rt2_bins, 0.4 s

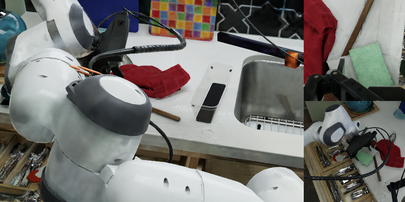R 546 -342 86, -24 -41 -88, -35 88 -31, 88. Camera -64 534 749, 42 -72 -55, -86 -50 0

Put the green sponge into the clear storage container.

0 137 142 127 128 132 157 0
